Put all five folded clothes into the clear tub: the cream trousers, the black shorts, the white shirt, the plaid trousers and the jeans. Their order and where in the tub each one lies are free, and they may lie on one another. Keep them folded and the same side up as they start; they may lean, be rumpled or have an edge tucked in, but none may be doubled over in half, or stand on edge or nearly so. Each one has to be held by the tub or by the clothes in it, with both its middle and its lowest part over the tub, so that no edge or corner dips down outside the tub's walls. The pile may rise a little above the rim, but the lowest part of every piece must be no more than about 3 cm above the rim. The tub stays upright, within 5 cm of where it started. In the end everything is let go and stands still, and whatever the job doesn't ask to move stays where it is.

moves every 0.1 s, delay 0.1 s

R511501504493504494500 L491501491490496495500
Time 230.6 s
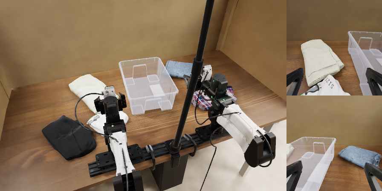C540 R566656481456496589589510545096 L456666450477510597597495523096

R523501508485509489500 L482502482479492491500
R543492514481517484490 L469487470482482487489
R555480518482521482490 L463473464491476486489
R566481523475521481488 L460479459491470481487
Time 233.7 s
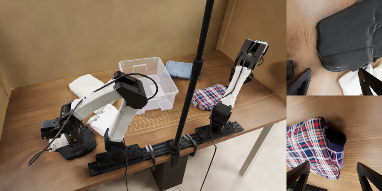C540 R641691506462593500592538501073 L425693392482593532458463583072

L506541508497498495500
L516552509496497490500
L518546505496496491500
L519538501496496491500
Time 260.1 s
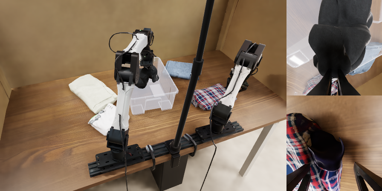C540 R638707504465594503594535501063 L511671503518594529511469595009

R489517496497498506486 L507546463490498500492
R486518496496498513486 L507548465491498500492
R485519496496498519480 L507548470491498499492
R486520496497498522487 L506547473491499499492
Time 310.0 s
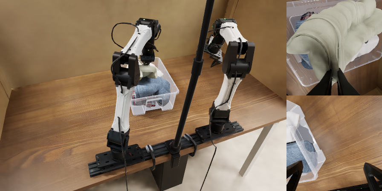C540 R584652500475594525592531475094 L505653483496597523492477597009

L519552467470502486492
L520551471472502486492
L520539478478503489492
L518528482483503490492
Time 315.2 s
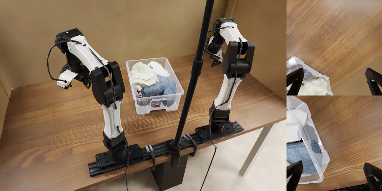C540 R584652500475594525592531475094 L430646441492598519410485541095

hold
hold
hold
hold
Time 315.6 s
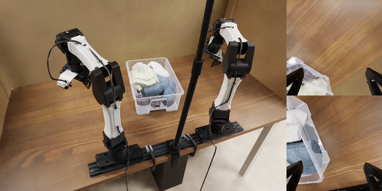C540 R584652500475594525592531475094 L430646441492598519410485541095

hold
hold
hold
hold
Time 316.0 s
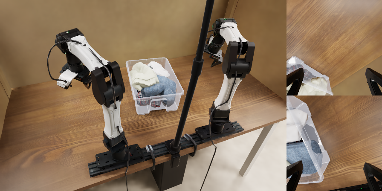C540 R584652500475594525592531475094 L430646441492598519410485541095

hold
hold
hold
hold
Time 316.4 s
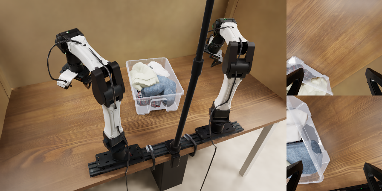C540 R584652500475594525592531475094 L430646441492598519410485541095

done
